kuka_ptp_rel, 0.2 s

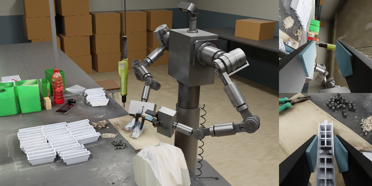R joints 152 -108 -19 69 32 -50 -116, 381 108 51, 40 46 -79, 75 -67 -1, 26. L joints -68 -58 126 -108 2 -29 -117, 375 247 185, 65 -74 17, 9 29 95, 34. Camera 942 1678 871, -32 -88 -34, -94 34 0

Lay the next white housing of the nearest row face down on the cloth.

R: PTP_REL {A1 -1.75, A2 -0.03, A3 1.90, A4 -0.87, A5 -1.07, A6 -0.60, A7 -2.25}
R: GRIP(18.9)
L: GRIP(33.3)
